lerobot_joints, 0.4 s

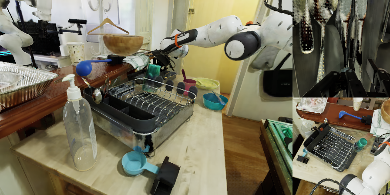R joints -25 72 -13 -43 30 143 53, 796 -458 46, 50 -14 -85, 85 -13 52, 24. Camera 391 614 380, 36 -82 -44, -91 -42 4
{"j1.pos": -25.4, "j2.pos": 72.0, "j3.pos": -13.1, "j4.pos": -43.1, "j5.pos": 30.2, "j6.pos": 143.2, "j7.pos": 53.4, "grip.pos": 28}

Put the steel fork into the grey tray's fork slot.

{"j1.pos": -24.3, "j2.pos": 56.8, "j3.pos": -12.6, "j4.pos": -62.0, "j5.pos": 31.8, "j6.pos": 146.1, "j7.pos": 48.3, "grip.pos": 28}
